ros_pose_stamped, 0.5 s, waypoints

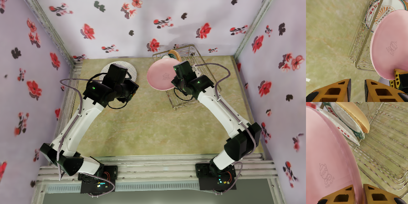R 389 -122 248, 63 10 -77, -51 -70 -50, 6. L 318 91 299, 49 -40 -77, 54 -56 63, 16. Camera -109 6 982, 47 0 -88, -2 -100 -2
right_pose: {position: {x: 0.3888, y: -0.1223, z: 0.2483}, orientation: {x: -0.875, y: 0.349, z: -0.289, w: 0.173}}
right_gripper: {position: 0.0060}
left_pose: {position: {x: 0.3176, y: 0.0914, z: 0.2993}, orientation: {x: 0.870, y: 0.362, z: 0.159, w: 0.296}}
left_gripper: {position: 0.0157}

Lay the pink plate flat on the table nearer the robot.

right_pose: {position: {x: 0.3544, y: -0.0818, z: 0.2510}, orientation: {x: -0.845, y: 0.398, z: -0.250, w: 0.254}}
right_gripper: {position: 0.0000}
left_pose: {position: {x: 0.3093, y: 0.0977, z: 0.3078}, orientation: {x: 0.875, y: 0.357, z: 0.159, w: 0.286}}
left_gripper: {position: 0.0162}
